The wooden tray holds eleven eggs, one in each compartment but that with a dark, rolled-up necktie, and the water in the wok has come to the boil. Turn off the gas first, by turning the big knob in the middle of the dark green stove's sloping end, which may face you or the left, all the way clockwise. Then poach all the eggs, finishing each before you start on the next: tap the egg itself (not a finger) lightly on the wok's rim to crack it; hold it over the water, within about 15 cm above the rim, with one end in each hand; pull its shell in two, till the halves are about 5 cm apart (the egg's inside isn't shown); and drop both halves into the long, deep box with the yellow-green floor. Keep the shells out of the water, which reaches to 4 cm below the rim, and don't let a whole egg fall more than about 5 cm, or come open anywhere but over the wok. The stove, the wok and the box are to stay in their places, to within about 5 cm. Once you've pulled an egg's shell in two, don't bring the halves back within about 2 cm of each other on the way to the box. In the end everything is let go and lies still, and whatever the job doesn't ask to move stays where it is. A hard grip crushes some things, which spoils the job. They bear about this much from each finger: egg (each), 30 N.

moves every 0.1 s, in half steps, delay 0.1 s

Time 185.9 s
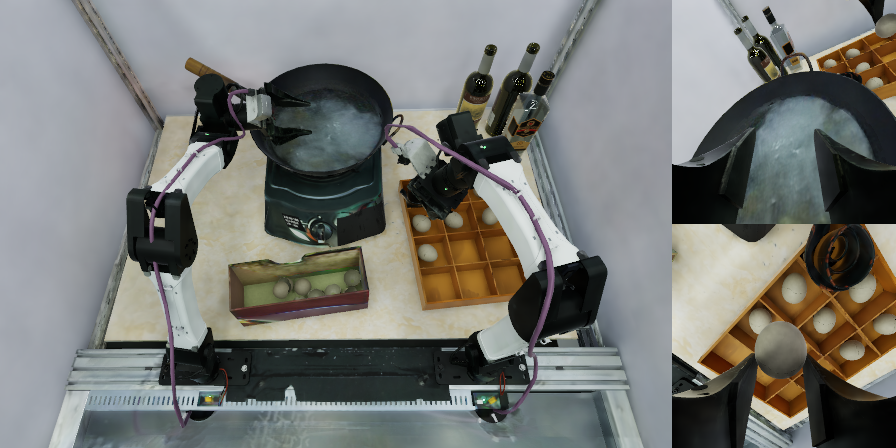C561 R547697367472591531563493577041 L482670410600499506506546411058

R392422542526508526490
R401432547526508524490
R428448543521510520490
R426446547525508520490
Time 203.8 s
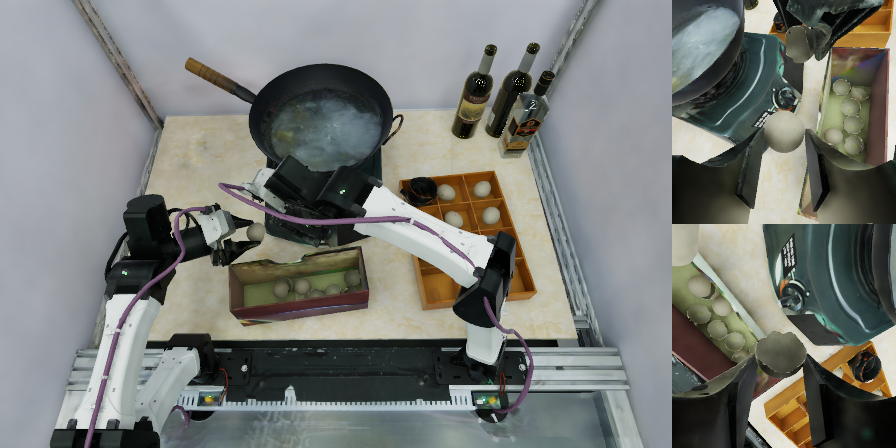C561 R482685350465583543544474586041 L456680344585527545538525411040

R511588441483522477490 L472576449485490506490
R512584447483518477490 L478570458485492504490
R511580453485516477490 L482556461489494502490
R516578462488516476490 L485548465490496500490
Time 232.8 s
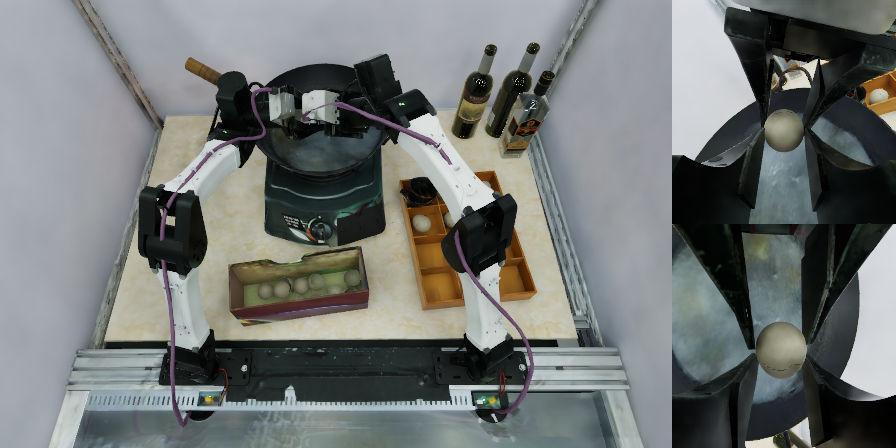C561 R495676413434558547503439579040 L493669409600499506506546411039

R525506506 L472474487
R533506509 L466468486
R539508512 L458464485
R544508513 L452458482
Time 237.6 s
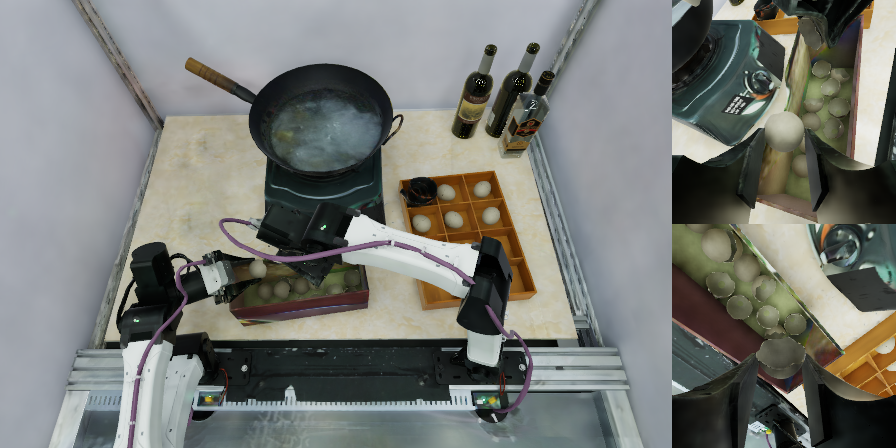C561 R487701334482592536554479582039 L455697331587523543537527411039

R514506498503504494490 L506506487497506495490
R508502501 L503500492
R504502501
hold
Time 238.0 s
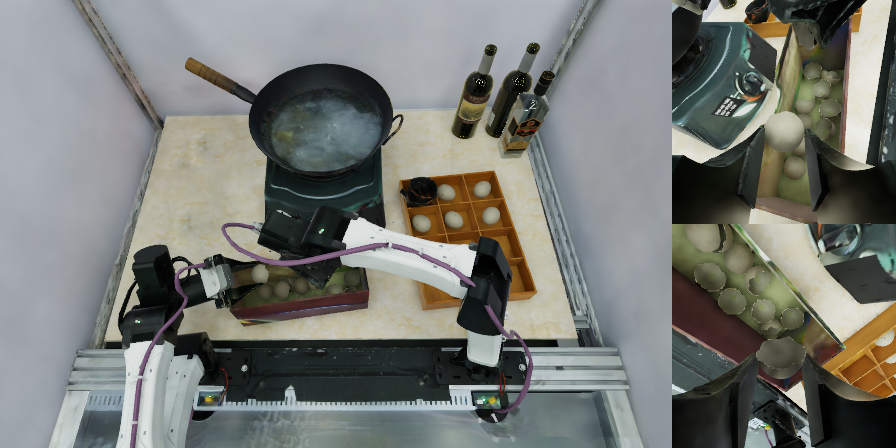C561 R489703334486592537555476580039 L456698329589521540535525410039

R498496500
R498496500
R498496500
R498496500
R498496500
R498496500
R498496500
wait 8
R498496500500498500514 L500498502500498500520
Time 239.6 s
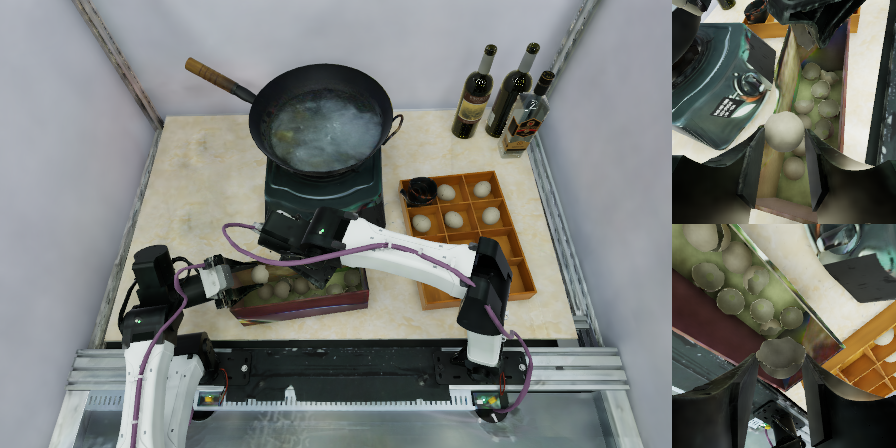C561 R490703334486592537555476580039 L456698329589521540535525410039

R498496500500498500514 L500498502500498500520
R498496500500498500512 L500498502500500500517
hold
hold
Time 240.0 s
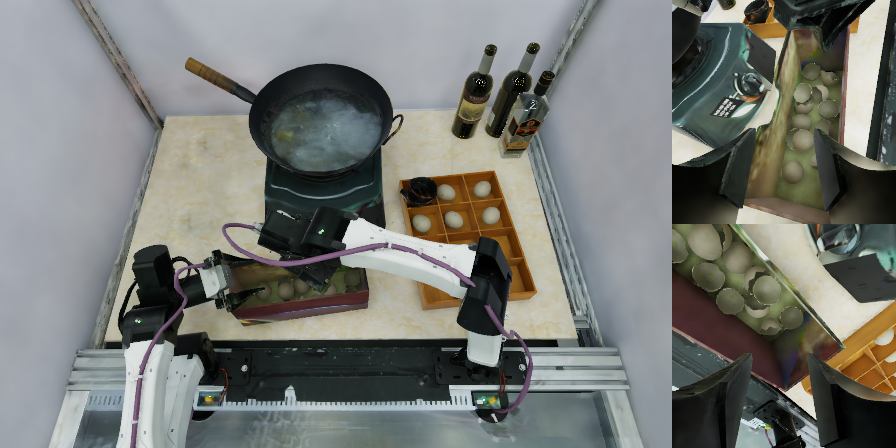C561 R490703334486592537555476580052 L456698329589521540535524409057

hold
hold
R512486502 L494488501
R526476504 L490478500
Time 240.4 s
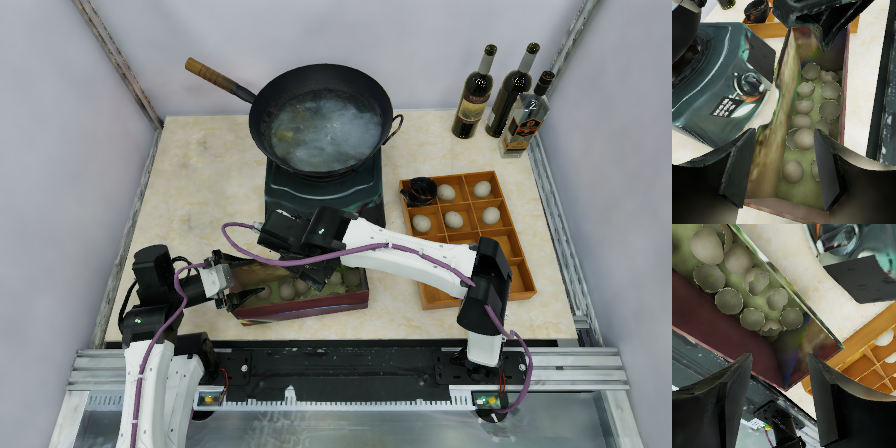C561 R489702334486592537555476580052 L456698329589521540535524409057

R555476513498508500500 L486462502
R577474524495518503500 L490452498
R586482530495524503500 L497454493503510496500
R600504536494530501500 L509458506503512494500
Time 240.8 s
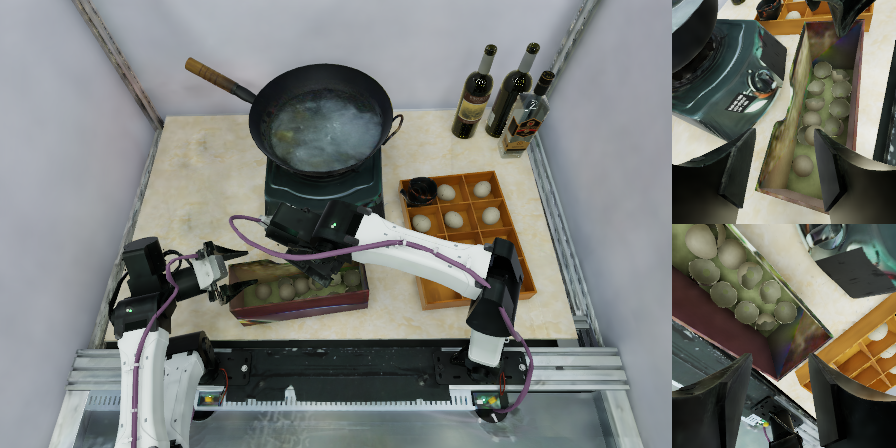C561 R494697336484591538558477579052 L452693332587523544538526411057

R598524532490532498500 L520462517505514493500
R594536531488534498500 L528460531507516491500
R590534534489538502500 L530452543509516491500
R587530536491540505500 L528450555509512493500
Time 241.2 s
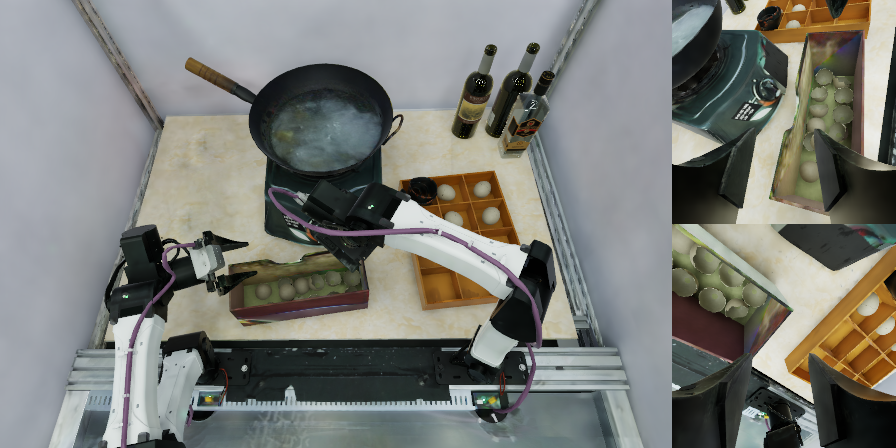C561 R509697342490592538569479570052 L454689335589521540534526410057

R580528533493540507500 L525450559511510494500
R580528535493540509500 L526450563513510494500
R577530537493542509500 L526450567513508494500
R570532533493538509500 L525452561513508496500
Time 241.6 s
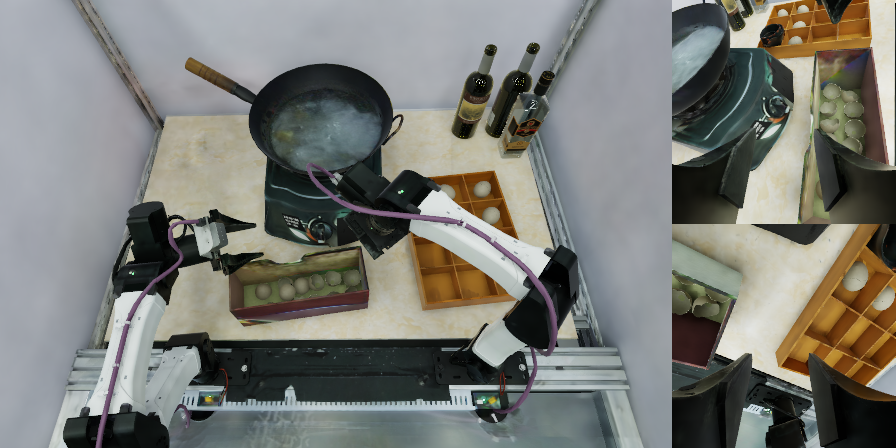C561 R523698347495593537581482556052 L457684344592518534529526408057

R570534533493540509500 L526450565515508496500
R570536531493542509500 L528450567515508496500
R560534528494538509500 L525452557517508497500
R564534530494540509500 L529456561515508496500
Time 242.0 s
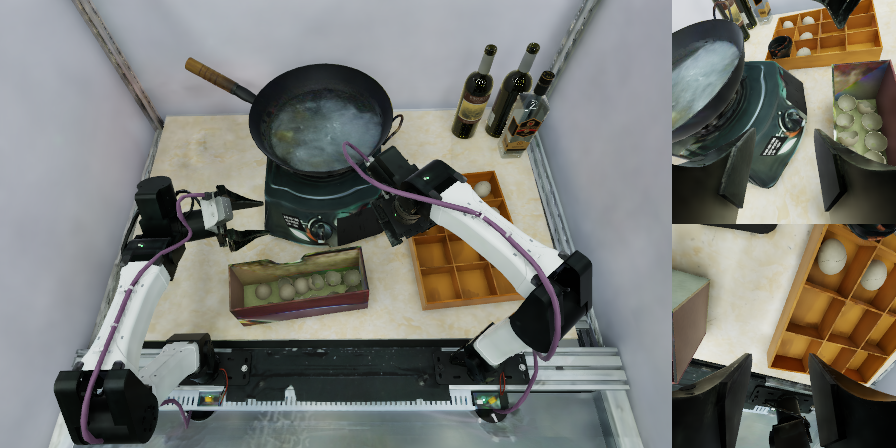C561 R535701353500594535591485540052 L461680355594515531526527407057

R566536531494542509500 L530456566515508494500
R553534525494536509500 L528460555513508496500
R560536528494540509500 L529462559515510496500
R560538528493542509500 L531460562515510494500
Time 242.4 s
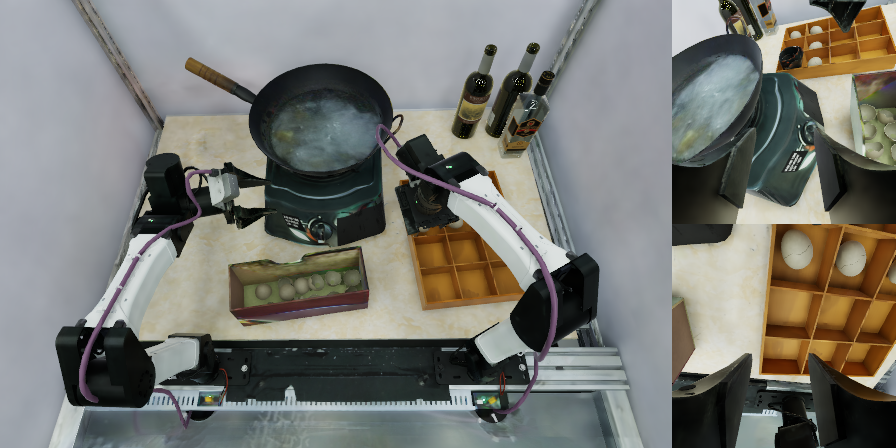C561 R545703357504594533597488522052 L464677365595512528523530407057

R553538525493536509500 L530462551515510494500
R562542528493540509500 L532468552513512494500
R564548530491538509500 L535466550513514494500
R560552528489536508500 L533462548513514494500
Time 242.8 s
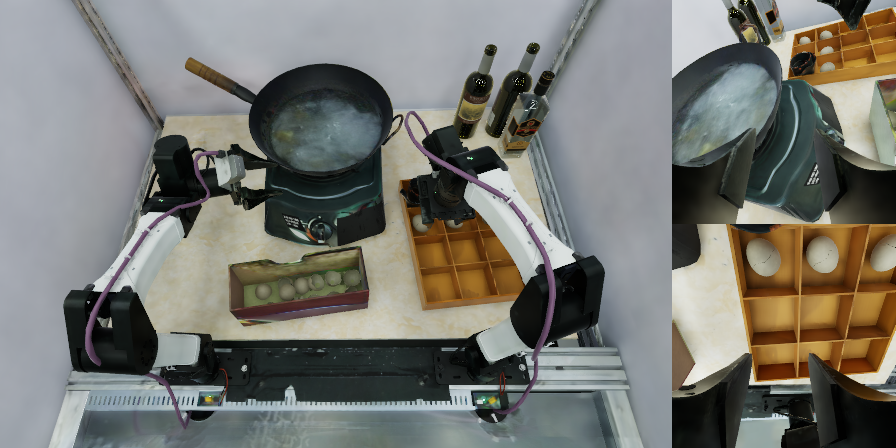C561 R555704362506594532600492505052 L467675375596510526521533408057

R570556531489538508500 L535468550513514494500
R570554533489538508500 L535472546511516494500
R567550535491538509500 L535472546511516494500
R573546538491540509500 L537474548511516494500
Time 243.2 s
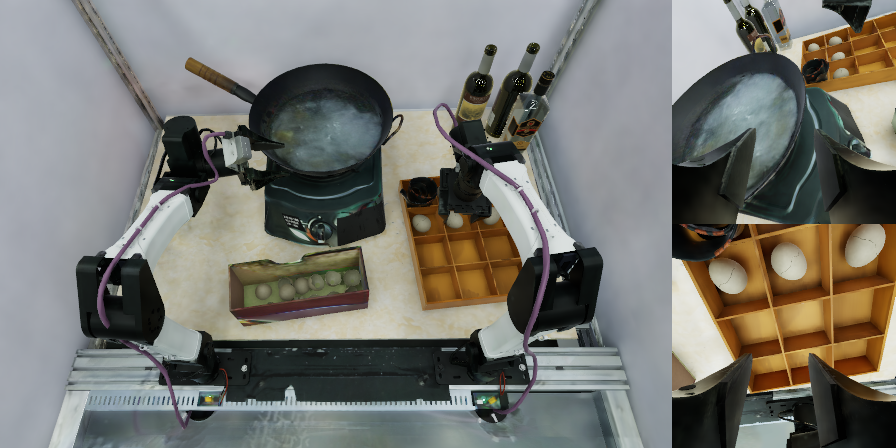C561 R566708366509596527599494487052 L470673385597507522518537409057

R572540544494538509500 L535476546511516494500
R575532550498538510500 L538476544511516494500
R579534551498538510500 L537478546511516496500
R575536548496538510500 L538482544511516496500
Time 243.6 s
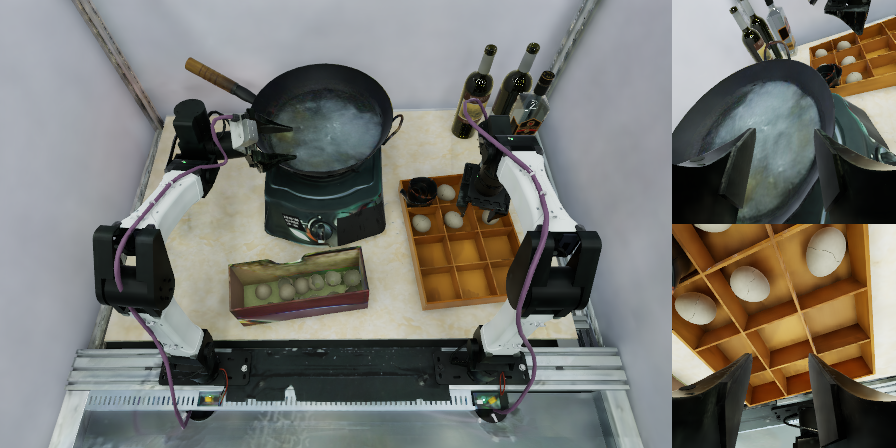C561 R578713370511597521595496469052 L474672395598504518515540410057

R568536543497534508500 L534482538509514495500
R553534535497528508500 L530486527507512495500
R537538524499522506500 L527486520507512497500
R525542520499518506500 L525482518507512497500
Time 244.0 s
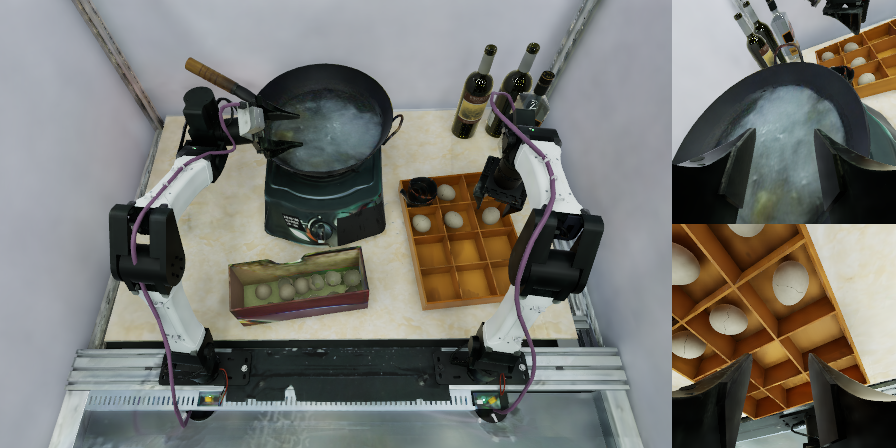C561 R588716376512598518590497456052 L477672403599501514512543410057

R520546517499514506500 L526482516507512497500
R518548515499512506500 L524486512505510497500
R517548511497512506500 L523490506502508498500
R515546506497512504500 L524490504502508498500
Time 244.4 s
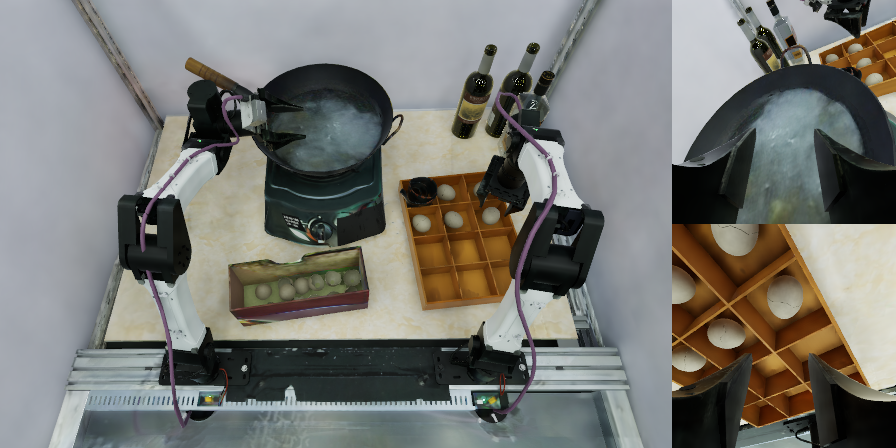C561 R591719378512598518588498453052 L478671408599500511510545411057

R512548502495512505500 L522486503502508498500
R512550500495512505500 L521488505502508498500
R512552498493512505500 L521492505502508498500
R511548494493510505500 L518492501500506498500
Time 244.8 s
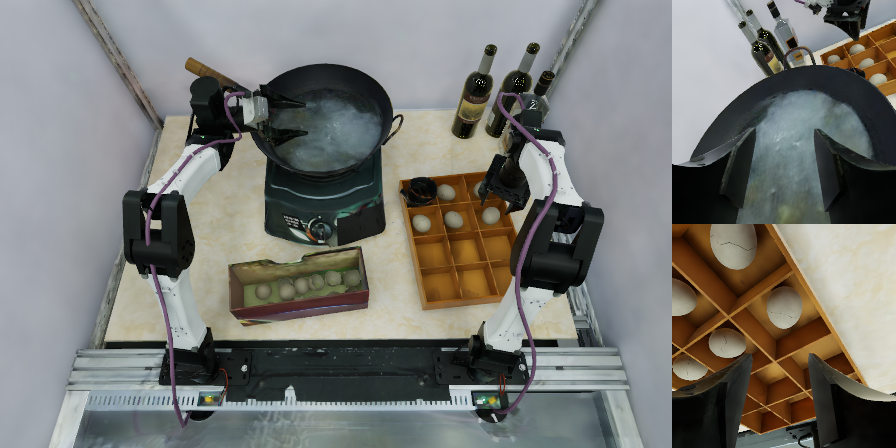C561 R592720380512597520587499451052 L479671410600499510509546412057

R507544493493508505500 L517492495
R506540491493508505500 L516488490
R504538488493508505500 L516488490
R504538488493508505500 L516490490
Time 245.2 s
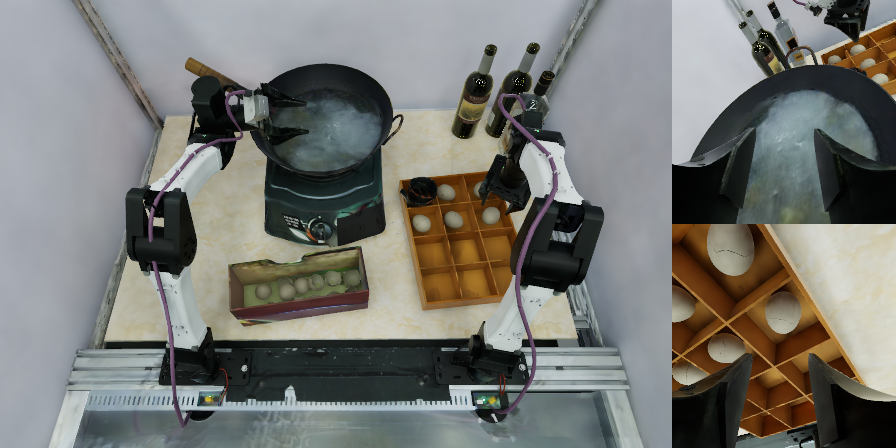C561 R593721380512597520587499450052 L480671411600499509509546412057

R504538488491508505500 L516490490
R504534488493506505500 L514490490
R503522494495504503500 L509492493
R500508498 L502494498
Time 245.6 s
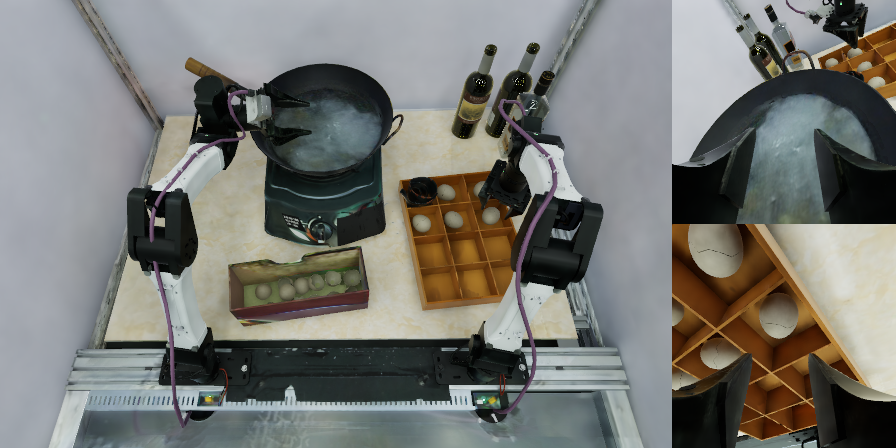C561 R593726379511598516585499448052 L482671410600498507507546411057

L498494500
R499496504 L498494500
R500496502
R500496502
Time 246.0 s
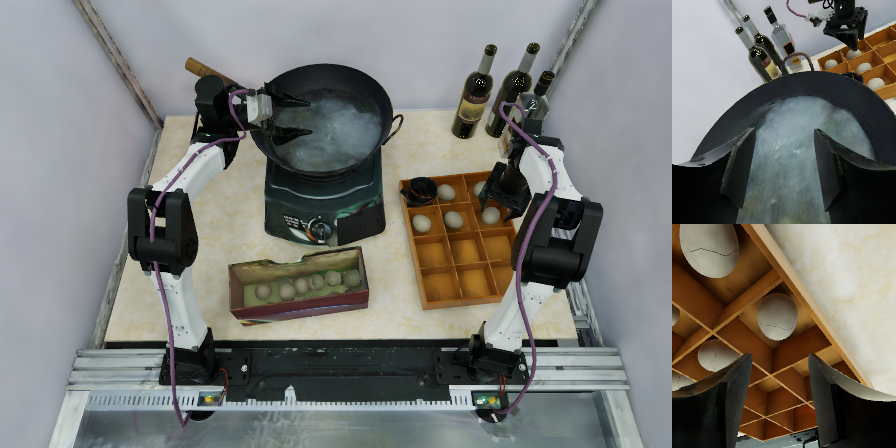C561 R593726379511598516585499447052 L482670410600498507507546411057

R500496502
R500496502
R500496502
R500496502
R500496502
R500496502
R500496502
hold
R500496502
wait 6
R500510502
R501518508
R500532510
R500542510
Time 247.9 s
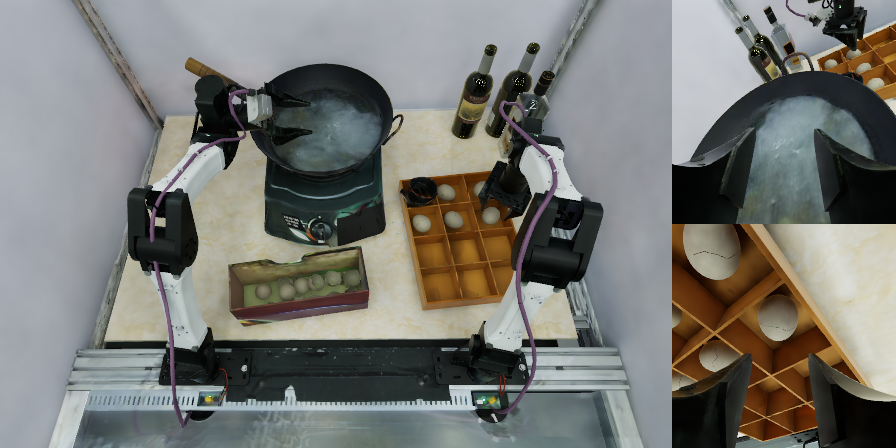C561 R593727379511598516585499447052 L482670410600498507507546411057

R502544511
R501536506
R498538500
R499540496
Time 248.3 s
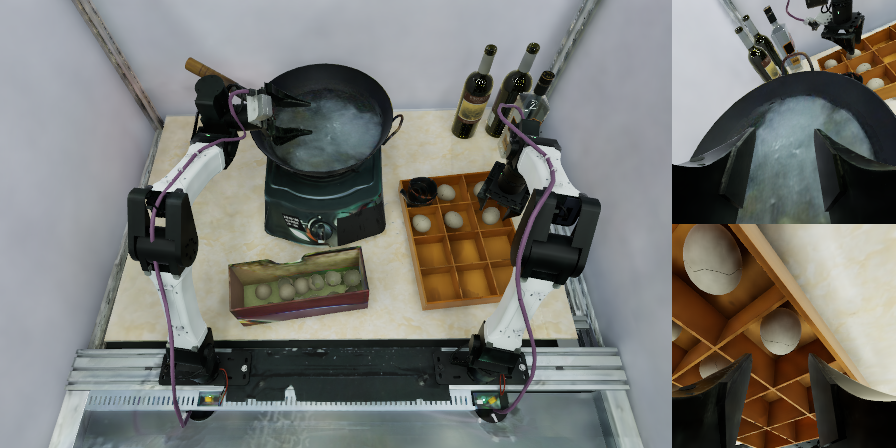C561 R594730381511598517585500447052 L482670410600498507507546411057

R497544493
R497544491
R497544491
R497540491
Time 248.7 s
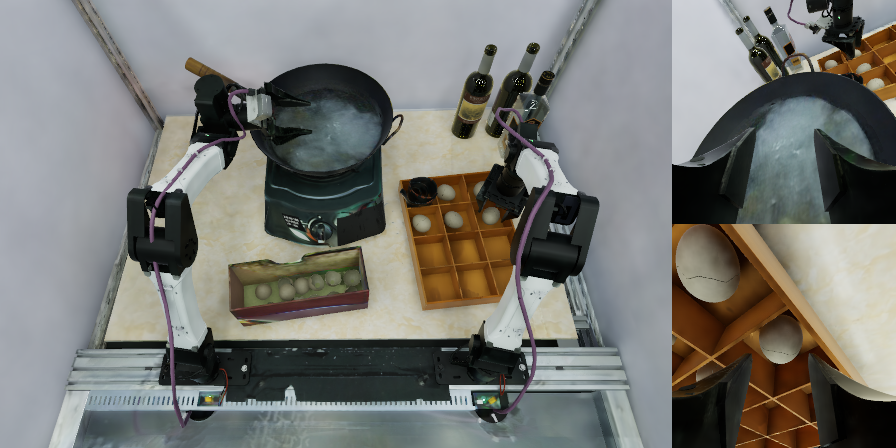C561 R594732381511598517585500447052 L482670410600498507507546411057

R497534491
R497530491
R497526491
R497524491
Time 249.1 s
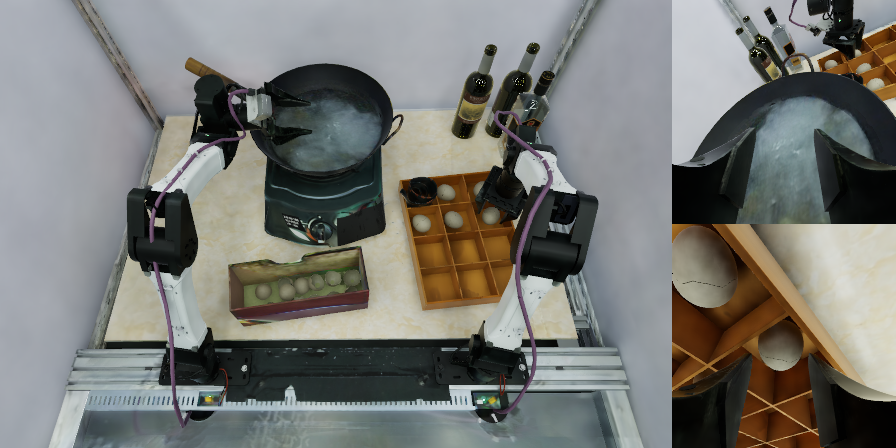C561 R594734382511598518585500447052 L482670410600498507507546411057

R496524489
R496524487
R498522489
R499514494
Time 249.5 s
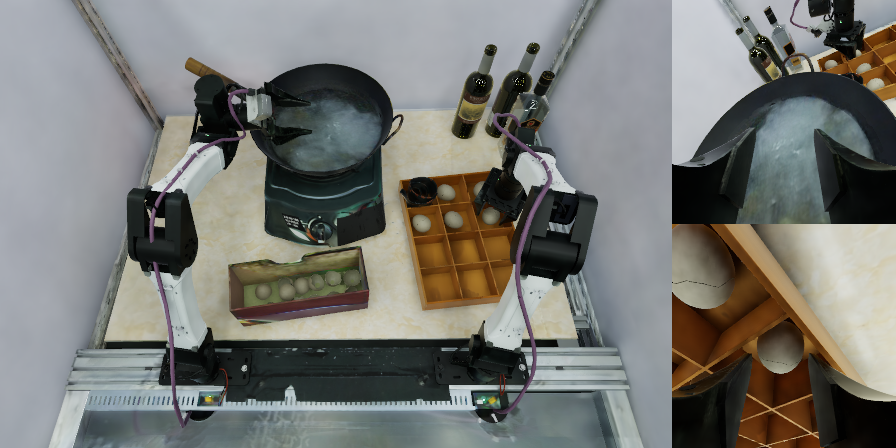C561 R594736381511598517585500447052 L482670410600498507507546411057

R502506500
R504502501
R504500501
R504500501
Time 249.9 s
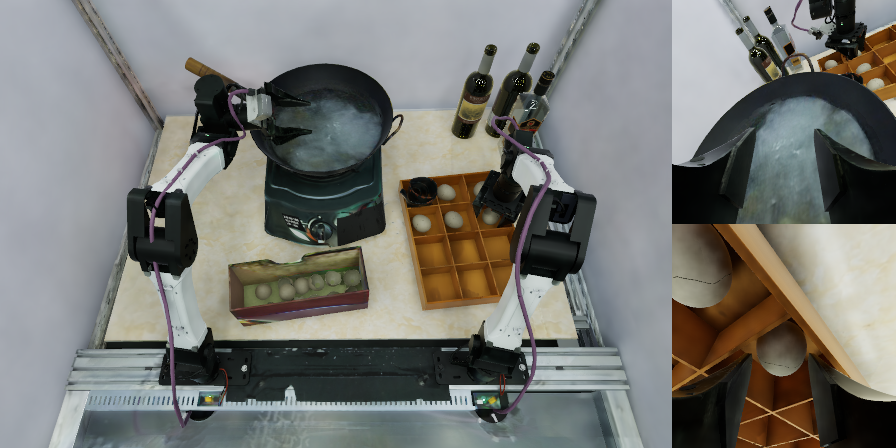C561 R593737380510598516585500447052 L482670410600498507507546411057

hold
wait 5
R502500500500498498492
R502500500500498498492
R502500502500498500484
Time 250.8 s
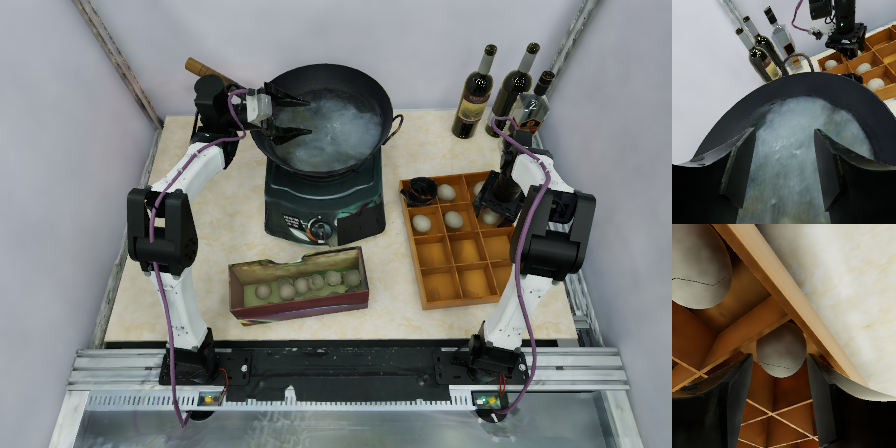C561 R593737380511598516585499447048 L482670410600498507507546411057

R496498499498498502484
R496498497498498502487
R494498497498498502488
R496498497498498502492
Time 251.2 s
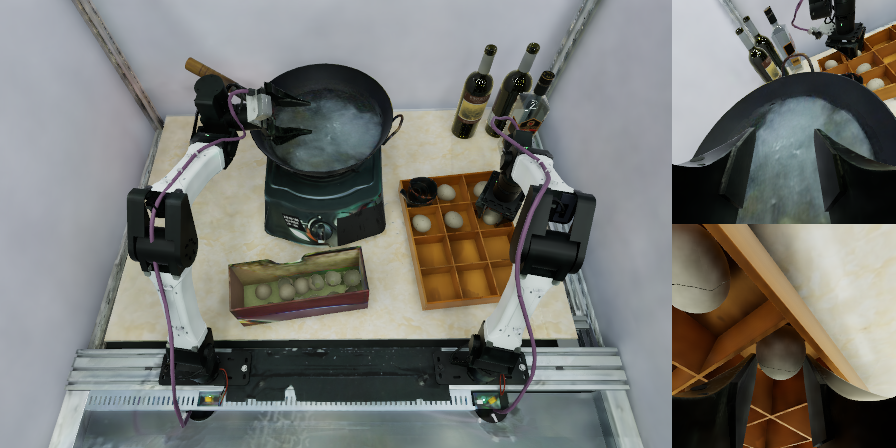C561 R594737381512598517585499447042 L482670410600498507507546411057

R496498497498498502492
R498484498498498502492
R498470498
R498440498
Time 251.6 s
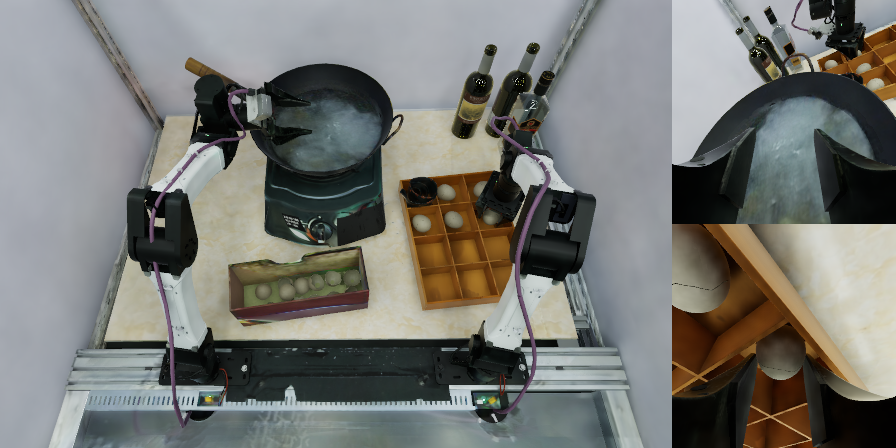C561 R594737380512598516585498447042 L482670410600498507507546411057

R497412504
R487380504506496501490
R476360500510492502490
R442360493516478501490
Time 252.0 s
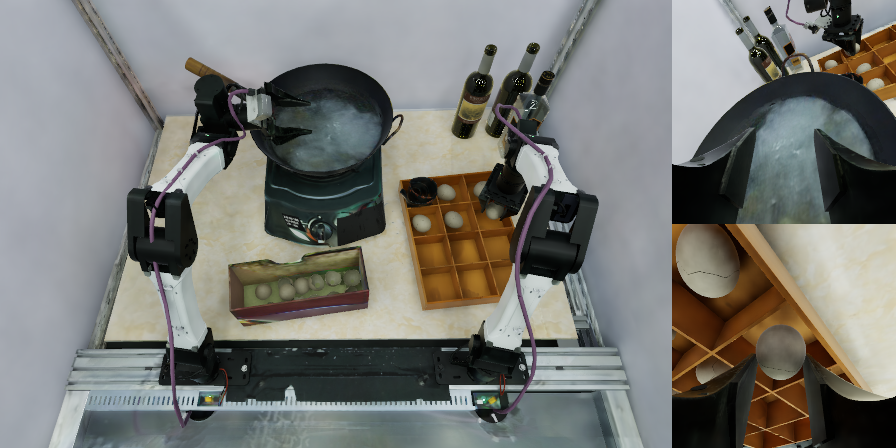C561 R594729381511598514585498448042 L482670410600498507507546411057

R410360492524464500490
R388370492530454501490
R381380497532450501490
R387392500534452503490
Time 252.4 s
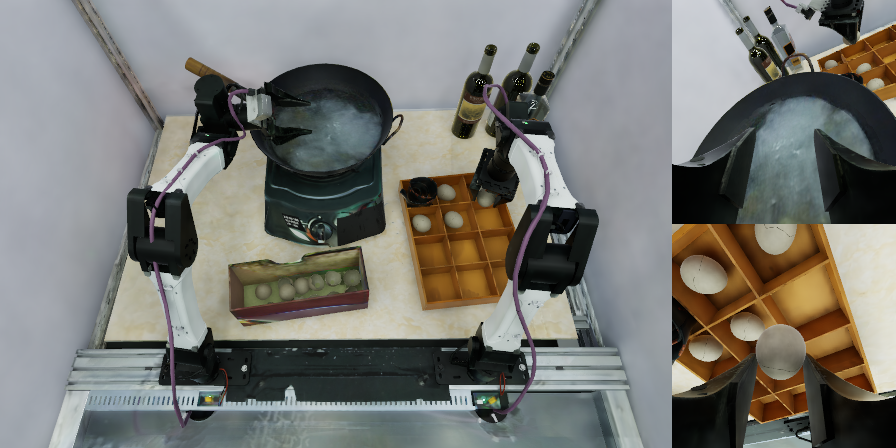C561 R582713381509597524593500463042 L482670410600498507507546411057

R391400501534452503490
R398406504534454503490
R404408505534456503490
R422416508532464505490
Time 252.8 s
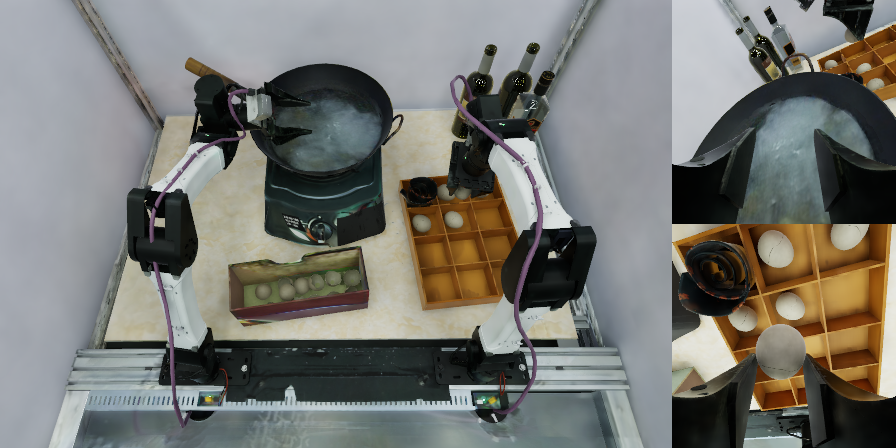C561 R566703380502594535599503487042 L482670410600498507507546411057

R421416512534466505490
R419416515536464506490
R423418516536468506490
R416414519539464508490
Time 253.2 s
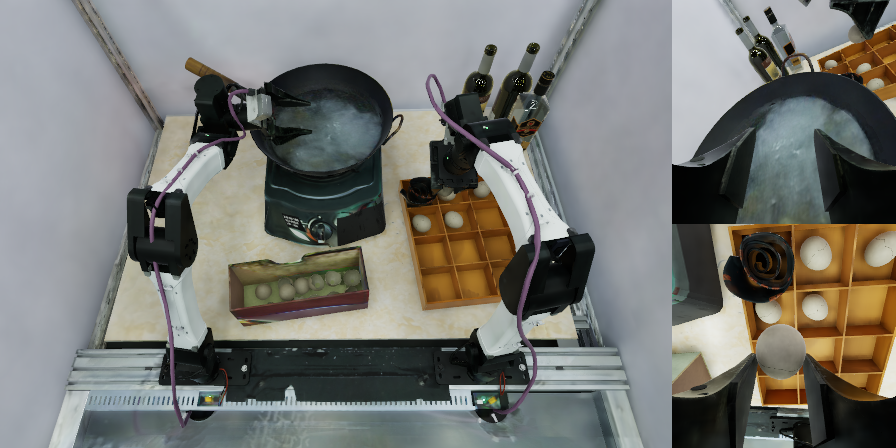C561 R555698379495591541600503505042 L482670410600498507507546411057

R414410521541464509490
R424414522539468510490
R416412521541466511490
R411412522543464511490
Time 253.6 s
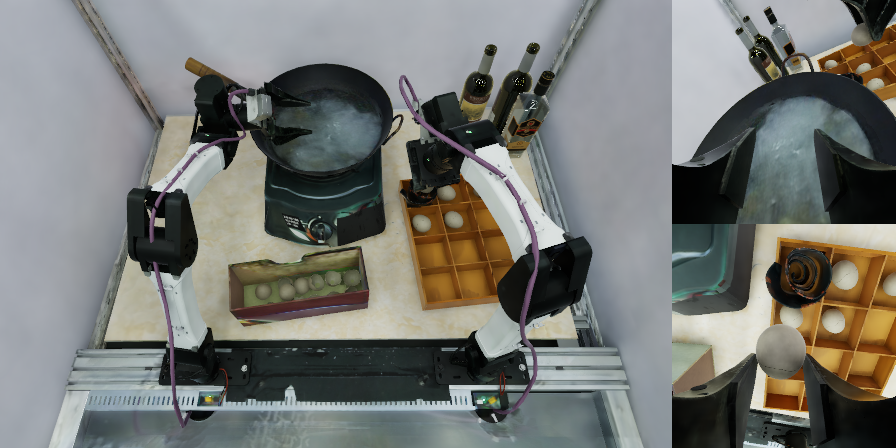C561 R543694380488588546598502522042 L482670410600498507507546411058

R420416520541468513490
R412412520543464513490
R409410522544462513490
R420412522540466514490
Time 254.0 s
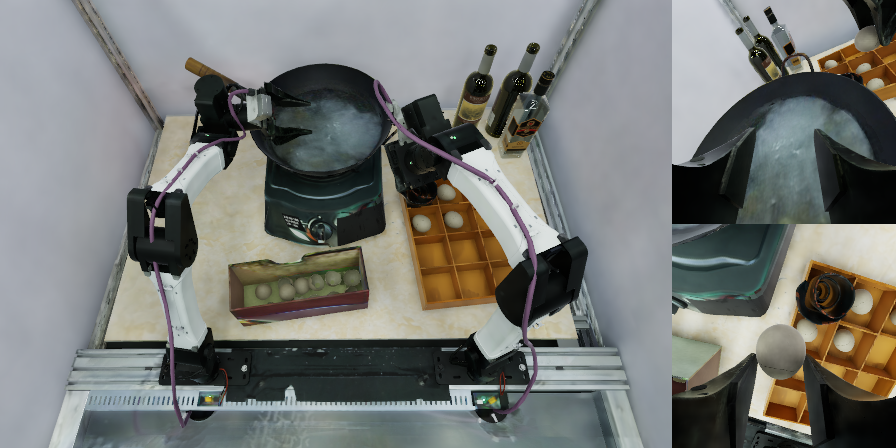C561 R533691380480584551593499538042 L482670410600498507507546411058

R408412520542462515490
R405414521542462515490
R416420521538466516490
R408422520538464516490
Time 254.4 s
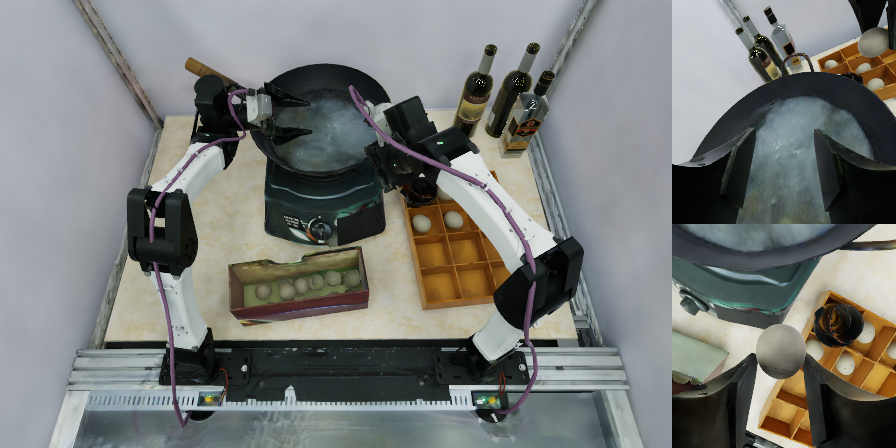C561 R522687380470579554584495553042 L482670410600498507507546411058

R411428522538466516490
R411432524536466516490
R426442521530474515490
R441454529524480514490
